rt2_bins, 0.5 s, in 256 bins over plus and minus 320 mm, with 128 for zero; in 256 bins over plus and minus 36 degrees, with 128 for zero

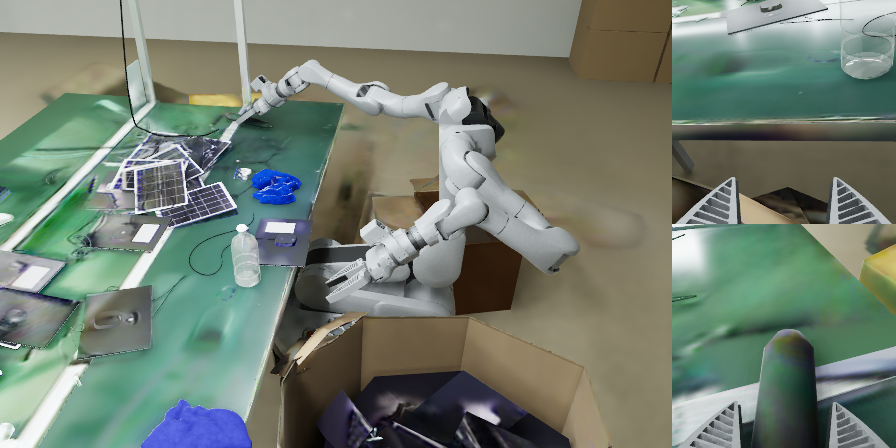R 817 -560 22, 73 -26 -63, -33 -94 1, 59. L 296 496 56, 79 22 -57, 16 -97 -16, 61. Camera 129 1623 1037, 11 -82 -56, -99 -14 0

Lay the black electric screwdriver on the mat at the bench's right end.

0 128 128 128 129 127 128 162 128 128 128 128 128 128 124
